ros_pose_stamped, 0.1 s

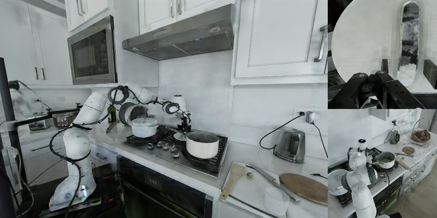R 762 -77 74, 25 2 -97, -7 100 0, 50. Camera 61 -819 459, 54 83 -16, 84 -55 -1
pose: {position: {x: 0.7622, y: -0.0770, z: 0.0742}, orientation: {x: -0.036, y: 0.991, z: 0.004, w: 0.126}}
gripper: {position: 0.0501}

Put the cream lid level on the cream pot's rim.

pose: {position: {x: 0.7622, y: -0.0770, z: 0.0741}, orientation: {x: -0.036, y: 0.991, z: 0.004, w: 0.125}}
gripper: {position: 0.0106}
